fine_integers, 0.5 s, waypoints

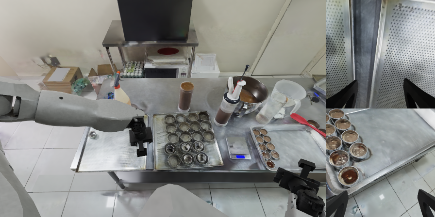R 593 -280 99, 77 -7 -63, 3 -99 15, 89. L 381 366 82, 1 -2 -100, -66 75 -2, 58. Base. Head 31 51. Camera 121 81 825, 53 33 -78, 53 -85 0
59256,-28018,9927,27288,1421,12879,8942,38144,36587,8179,-11045,29406,-300,5771,0,0,0,5475,8956

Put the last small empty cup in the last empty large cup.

59262,-28001,9915,27280,1424,12906,8942,33026,54819,8044,-11060,29370,-318,5894,0,0,0,5473,8930
